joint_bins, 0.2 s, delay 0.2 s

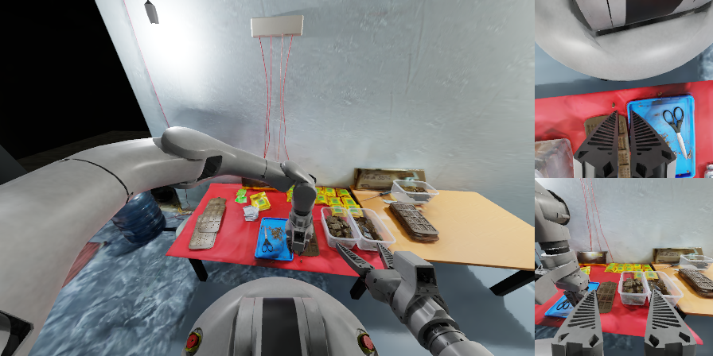R joints -128 4 8 -163 6 -18 6, 333 -258 203, 92 0 -38, -1 -100 -2, 119. L joints -41 3 117 -77 7 -27 -60, 414 -85 41, 0 0 -100, 22 98 -1, 24. Base. Camera 39 25 657, 84 1 -55, 1 -100 -1

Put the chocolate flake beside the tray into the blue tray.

128 128 128 128 128 128 128 253 127 121 130 132 127 128 130 57 128 128 128
